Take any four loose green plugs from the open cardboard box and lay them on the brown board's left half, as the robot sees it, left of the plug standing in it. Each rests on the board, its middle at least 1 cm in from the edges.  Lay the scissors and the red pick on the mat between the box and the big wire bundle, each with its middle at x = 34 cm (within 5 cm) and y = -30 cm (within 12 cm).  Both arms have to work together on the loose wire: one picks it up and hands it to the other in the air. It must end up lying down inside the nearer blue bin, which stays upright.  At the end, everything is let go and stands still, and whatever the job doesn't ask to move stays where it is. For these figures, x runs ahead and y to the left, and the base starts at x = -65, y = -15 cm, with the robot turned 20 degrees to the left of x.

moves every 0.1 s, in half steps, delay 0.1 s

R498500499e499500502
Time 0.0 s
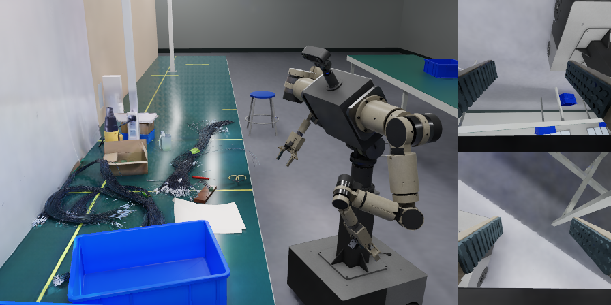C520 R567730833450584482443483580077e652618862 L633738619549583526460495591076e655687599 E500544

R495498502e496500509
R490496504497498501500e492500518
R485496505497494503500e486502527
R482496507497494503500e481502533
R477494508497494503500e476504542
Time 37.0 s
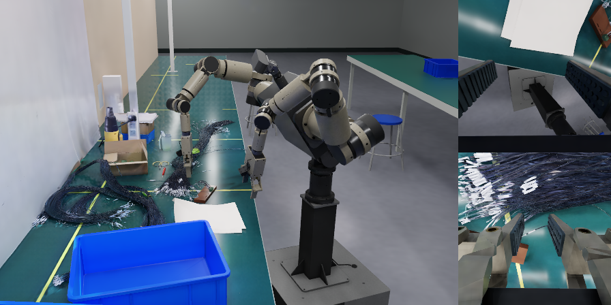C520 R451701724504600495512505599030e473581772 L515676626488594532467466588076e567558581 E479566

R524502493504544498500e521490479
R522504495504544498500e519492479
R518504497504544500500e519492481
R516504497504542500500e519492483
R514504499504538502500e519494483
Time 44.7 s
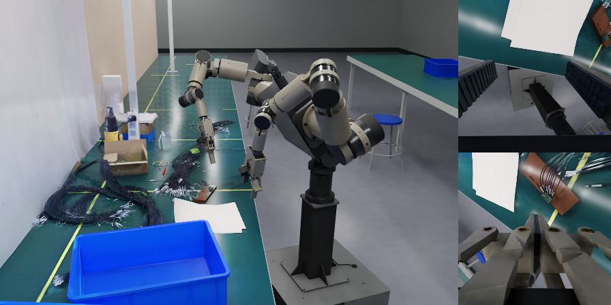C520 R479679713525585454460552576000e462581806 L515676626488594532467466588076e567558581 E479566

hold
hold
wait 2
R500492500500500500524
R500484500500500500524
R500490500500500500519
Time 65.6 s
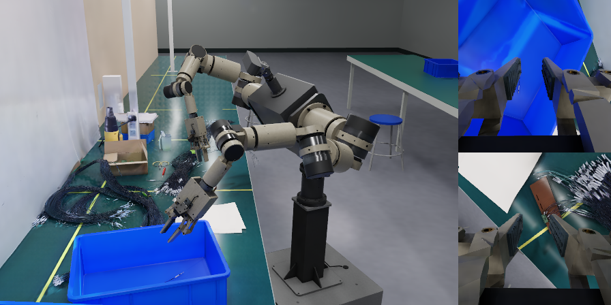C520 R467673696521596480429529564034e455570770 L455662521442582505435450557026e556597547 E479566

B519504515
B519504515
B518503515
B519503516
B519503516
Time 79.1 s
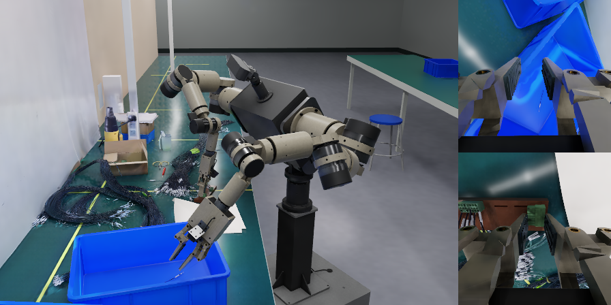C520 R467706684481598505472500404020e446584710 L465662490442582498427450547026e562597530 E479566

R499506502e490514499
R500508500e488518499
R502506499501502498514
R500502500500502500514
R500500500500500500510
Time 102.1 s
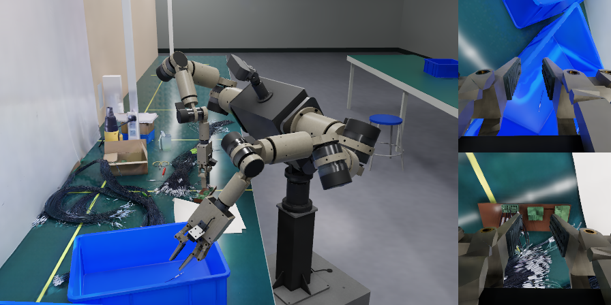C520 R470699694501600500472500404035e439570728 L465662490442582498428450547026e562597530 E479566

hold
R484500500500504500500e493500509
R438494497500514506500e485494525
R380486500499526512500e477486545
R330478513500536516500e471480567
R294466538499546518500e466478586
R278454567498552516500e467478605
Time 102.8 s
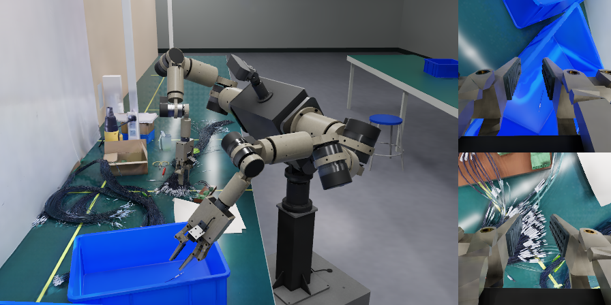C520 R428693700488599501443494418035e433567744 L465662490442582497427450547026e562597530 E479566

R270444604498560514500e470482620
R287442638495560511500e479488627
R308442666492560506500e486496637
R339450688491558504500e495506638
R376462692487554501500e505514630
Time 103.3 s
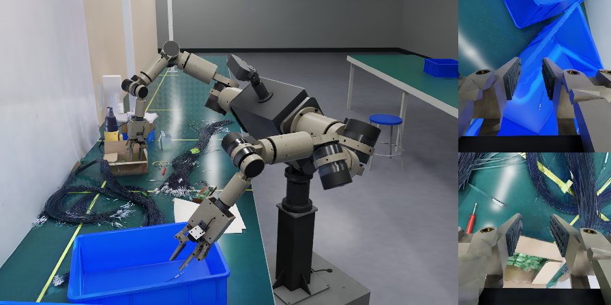C520 R377679742483599503409486460035e430566776 L465662490442582497427450547026e562597530 E479566

R411476685486548498500e512520620
R443488667486540498500e515524604
R466496636488532499500e516524583
R482500603490524499500e514522562
R492504558494512498500e509514536
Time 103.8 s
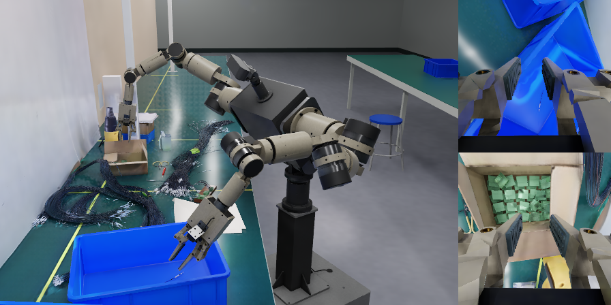C520 R366676778485599497402485490035e432570798 L465662491442582498428450548026e561597530 E479566

R497502520e501506511
hold
hold
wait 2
R497514497e494506498
R489548493e477520492
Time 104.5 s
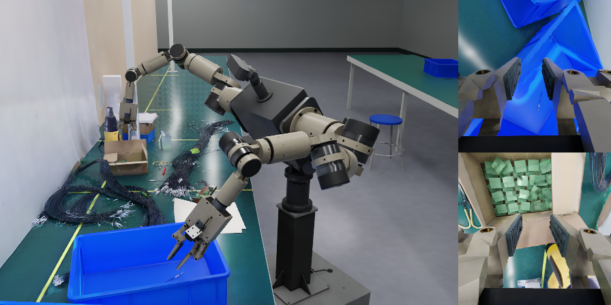C520 R365678781485599497401485492035e431574801 L464662491442582498428450548026e561597530 E479566

R484582491e463536484
R486600496e457546482
R491596502e462546486
R497564505e475532491
R501524504e493512496
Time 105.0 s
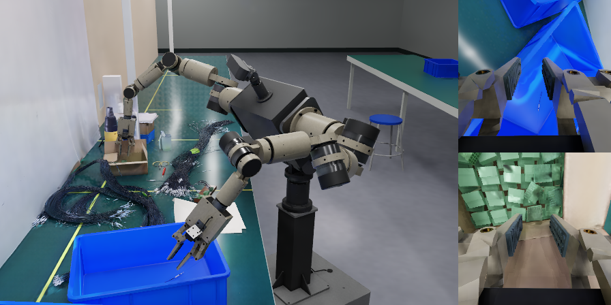C520 R362699780485599497401485492035e424581798 L464662491442582498428450548026e561597530 E479566

R502504501
hold
hold
hold
R498508499
R496516499
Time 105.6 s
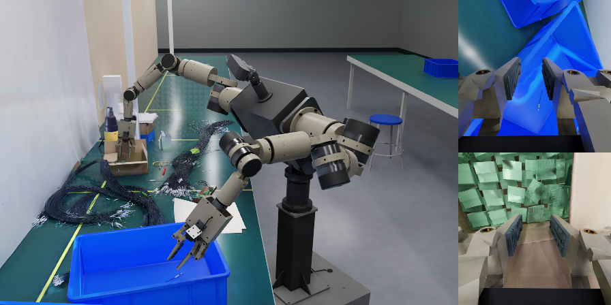C520 R362701780485599497401485492035e423583798 L464662491442582498428450548026e561597530 E479566

R496518499
R498516499
R498514499
R498512499
R498510499
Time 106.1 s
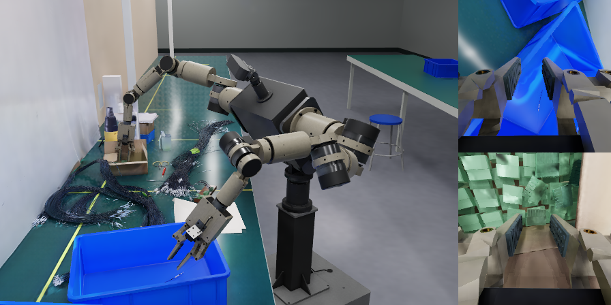C520 R361705780485599497401485492035e421585797 L464662491442582498428450548026e561597530 E479566

R499510498
R501506498
R500502500500500500466
R500500500500500500466
R500500500500500500477
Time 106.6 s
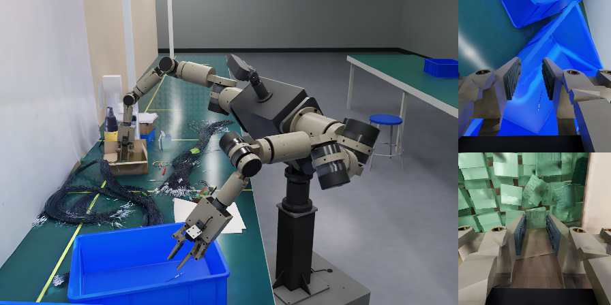C520 R361706780485599497401485492025e421586797 L464662491442582498428450548026e561597530 E479566

R500500500500500500477
R500500500500500500477
R502488501
R502476501
R502472499
R502484499
hold
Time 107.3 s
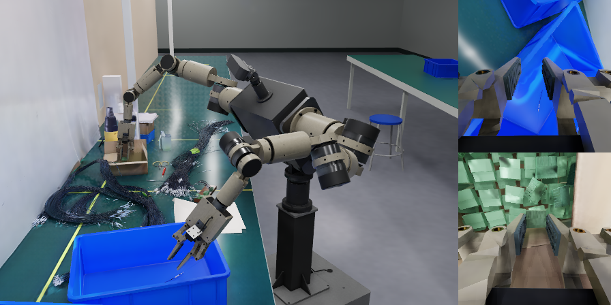C520 R361701780485599497401485492025e423583798 L464662491442582498428450548026e561597530 E479566

hold
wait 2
R501486498e505492504
R504448495e519474507
R508406494e536454514
R512388501e547448519
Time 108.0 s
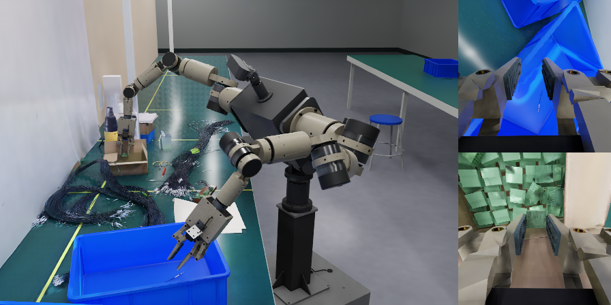C520 R363687780486599497401486492025e427578799 L464662491442582498428450548026e561597530 E479566

R514398508e547454519
R511432507e532470513
R503472503e513488506
R500494500
hold
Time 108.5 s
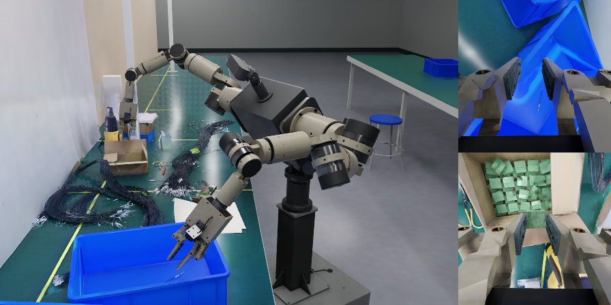C520 R365676781485599497401485493025e433571801 L464662491442582498428450548026e561597530 E479566

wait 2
R503500488502498501490e498498493
R510504457506490500490e491492473
R523510415511480497490e482486445
R544518375516470496490e476482419
R566528346519458497490e476482398
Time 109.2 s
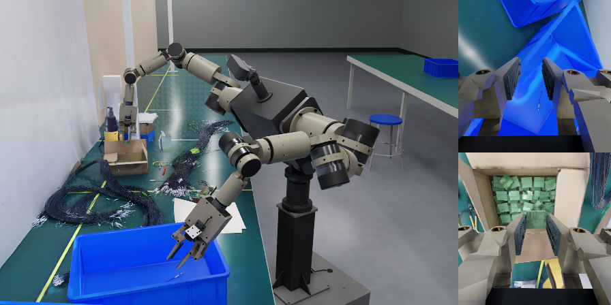C520 R371678764487599503403488478025e430570789 L463662491442582498428450548026e561597530 E479566

R595540325519448497490e476488380
R629552315516442496490e482498369
R662560322512438495490e489508364
R694566333506434491490e498520363
R717562358501434488490e506528369
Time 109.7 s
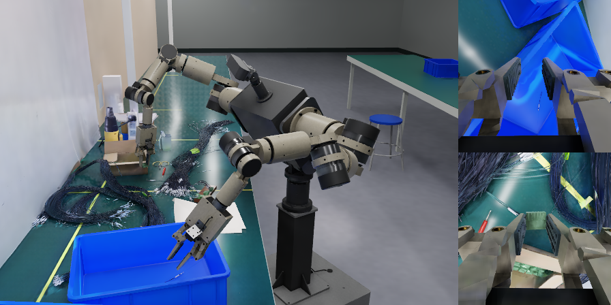C520 R415694713487599508434497425025e427571754 L464662491442582498428450548026e561597530 E479566

R727552388496438484490e514534381
R723538420493444479490e517534399
R696524450493454479490e520532418
R651512471494466484490e519526439
R591504488496480491490e512516466
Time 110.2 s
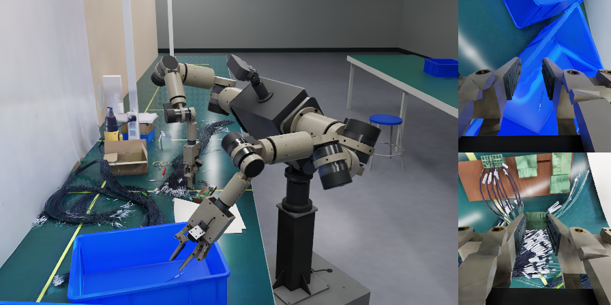C520 R462701696500600500470500405025e430577732 L465662490442582497427450547026e562597530 E479566

R532500497499494498490e504506487
R504500499
hold
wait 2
R495508503
R488516505
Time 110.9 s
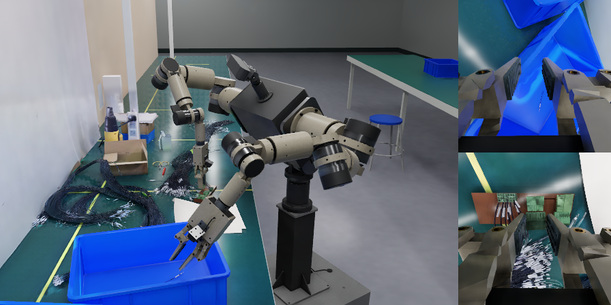C520 R466702695502600499472499404025e431579728 L465662490442582497427450547026e562597530 E479566

R493520504
R498522501
R500522500
R502516501
R504512499
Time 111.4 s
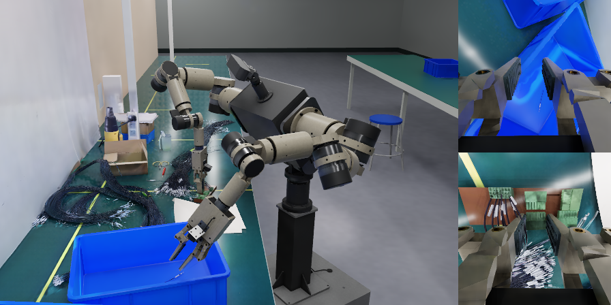C520 R465708696502600499472500404025e430582726 L465662490442582497427450547026e562597530 E479566

R502506499500500500514
R500502500500500500508
R500500500500500500506
hold
hold
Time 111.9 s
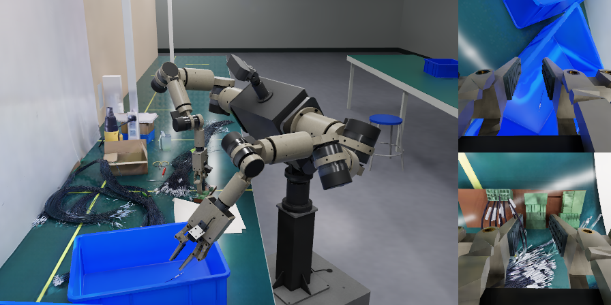C520 R465708695502600499472500404033e430582726 L465662490442582498427450547026e562597530 E479566

hold
R500488500
R500476500
R500472500
R500472500
R500472500
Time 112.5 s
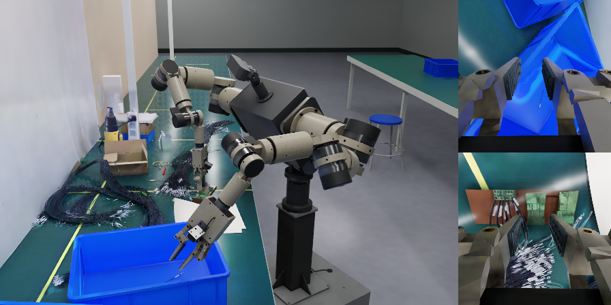C520 R465702696502600499472500404033e430579729 L465662490442582498427450547026e562597530 E479566

R500472500
R500484500
hold
hold
hold
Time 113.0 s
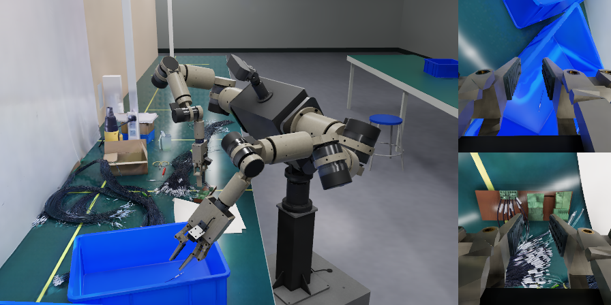C520 R465698695501600500472500404033e433574730 L465662490442582498427450547026e562597530 E479566

R492484492503500505500e511490497
R477444477505500518500e539462488
R477414471507500527500e563442482
R489426478506498522500e556452486
R499468489502498509500e524480494
R501496496
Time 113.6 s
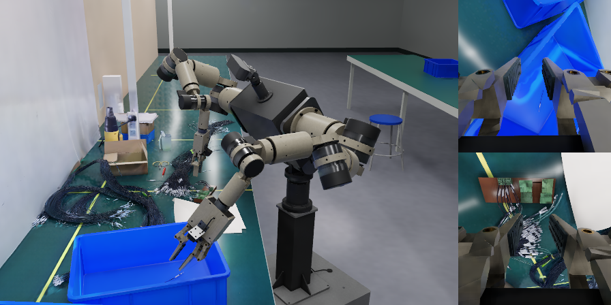C520 R462684691486599504473500404033e440568728 L465662490442582498427450547026e562597530 E479566

hold
hold
hold
hold
hold
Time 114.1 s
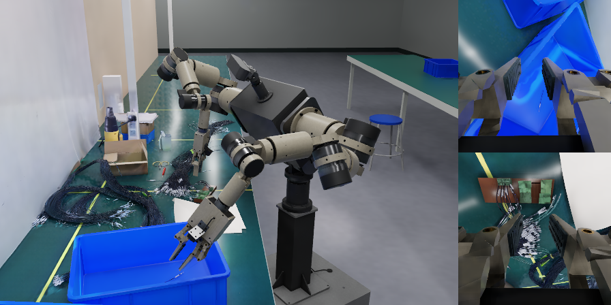C520 R462684691486599504473500404033e441568728 L465662490442582498427450547026e562597530 E479566

hold
hold
hold
hold
hold
